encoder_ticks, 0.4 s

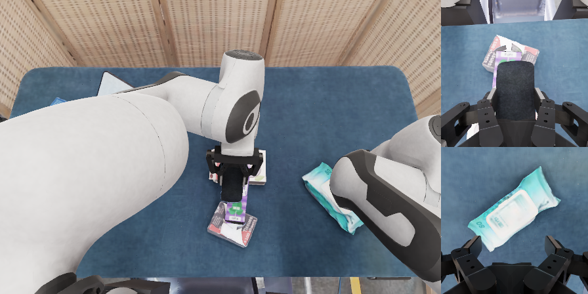R joints -14 -19 4 -162 5 143 27, 356 -314 147, 0 3 -100, -100 -6 0, 85. L joints -37 9 7 -127 -16 112 112, 353 -16 152, -45 0 -89, -2 100 1, 47. Camera 152 1 841, 39 3 -92, 8 -100 0
1891,1837,2092,209,2104,3673,2358,85,1626,2153,2128,605,1869,3318,3328,47

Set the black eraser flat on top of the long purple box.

1871,1853,2086,221,2097,3672,2385,85,1621,2206,2113,671,1873,3272,3362,8
